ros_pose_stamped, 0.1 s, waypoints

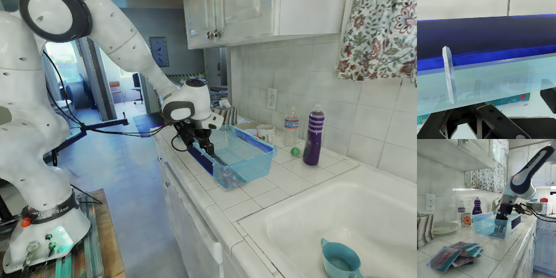R 565 30 27, 19 25 -95, 10 96 27, 72. Camera 156 -695 438, 47 79 -38, 84 -53 -7
pose: {position: {x: 0.5655, y: 0.0301, z: 0.0271}, orientation: {x: 0.065, y: 0.985, z: 0.133, w: 0.088}}
gripper: {position: 0.0721}

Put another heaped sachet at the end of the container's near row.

pose: {position: {x: 0.5646, y: 0.0297, z: 0.0279}, orientation: {x: 0.065, y: 0.985, z: 0.132, w: 0.089}}
gripper: {position: 0.0716}
